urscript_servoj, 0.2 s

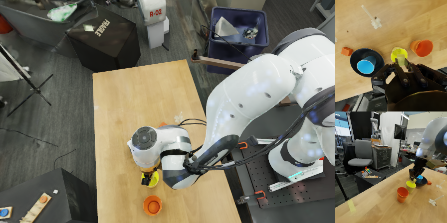R joints -8 26 8 -120 -4 147 19, 593 0 138, 3 2 -100, 29 96 3, 28. Camera 546 222 1006, -6 -50 -86, -99 11 0
servoj([-0.1436, 0.4517, 0.1344, -2.0888, -0.0729, 2.5742, 0.3297])
rq_move(172)

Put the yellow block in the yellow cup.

servoj([-0.1187, 0.4852, 0.1213, -2.0462, -0.1088, 2.5348, 0.3375])
rq_move(255)
